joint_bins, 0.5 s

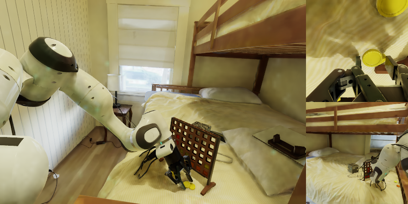R joints 54 66 -56 -121 36 156 99, 552 -174 122, 1 -59 -81, 91 -33 25, 44. Camera 30 -280 641, 83 47 -30, 51 -86 5

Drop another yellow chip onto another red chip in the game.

127 128 128 128 128 128 127 11
